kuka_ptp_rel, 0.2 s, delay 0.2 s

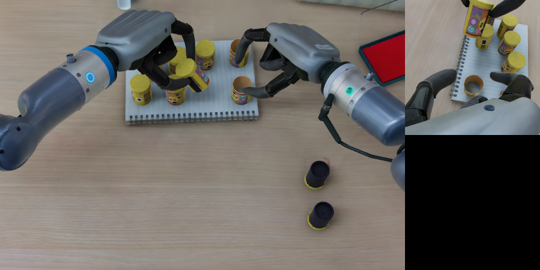R joints 61 -103 -18 -55 -60 59 35, 442 -67 84, -13 71 -69, 97 23 5, 44, tips 16 49 143, 12 128 146, 1 82 87, -17 76 79, -36 79 73. L joints -63 -97 0 -75 54 50 -6, 430 15 118, -18 -78 -60, 97 -22 -1, 30, tips 12 54 145, 15 119 143, 21 79 98, 37 78 84, 54 84 80. Camera -8 2 879, 41 -1 -91, 0 -100 1

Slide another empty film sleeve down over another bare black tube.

R: PTP_REL {A1 3.32, A2 1.98, A3 1.28, A4 -5.44, A5 6.24, A6 -2.38, A7 -12.64}
R: GRIP(51.4)
L: PTP_REL {A1 -5.03, A2 0.76, A3 1.62, A4 -1.50, A5 -6.54, A6 -0.53, A7 8.22}
L: GRIP(25.7)
